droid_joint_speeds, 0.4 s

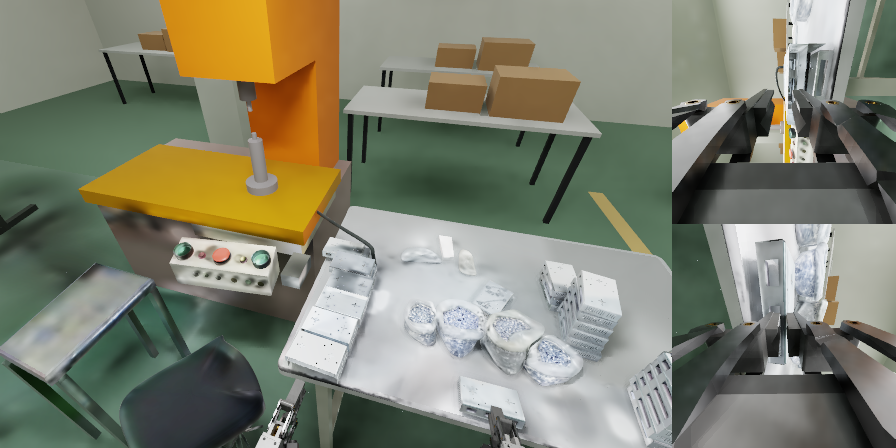R joints 86 -83 -139 -96 -62 81 7, 407 -356 47, 87 -26 -41, 39 -12 91, 7. L joints 77 93 6 -54 79 88 -41, 444 87 91, 94 -33 -1, -1 0 -100, 20. Torso joints 21. Base. Camera 101 0 828, 79 0 -61, 0 -100 0

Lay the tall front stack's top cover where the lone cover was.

[0.01, -0.01, 0.00, 0.05, 0.01, -0.02, 0.03, 0.70, 0.00, 0.00, 0.00, 0.00, 0.00, 0.00, 0.00, 0.71, 0.000, 0.000, 0.000, 0.000]
